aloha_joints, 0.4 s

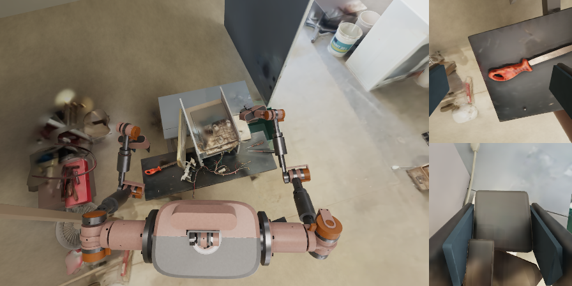R joints 146 -85 -105 -51 29 69 -22, 727 -198 180, 54 31 -78, 51 -86 1, 34. L joints -114 -84 102 -109 -14 131 -18, 450 423 199, -1 0 -100, 0 -100 0, 78. Camera 18 -32 1353, 38 2 -92, 1 -100 -1
[-1.983, -1.468, 1.782, -1.902, -0.238, 2.287, -0.315, 1.00, 2.545, -1.489, -1.839, -0.891, 0.513, 1.202, -0.389, 0.44]

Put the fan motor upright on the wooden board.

[-1.983, -1.468, 1.782, -1.902, -0.238, 2.287, -0.315, 1.00, 2.533, -1.530, -1.847, -0.613, 0.545, 0.946, -0.497, 0.30]
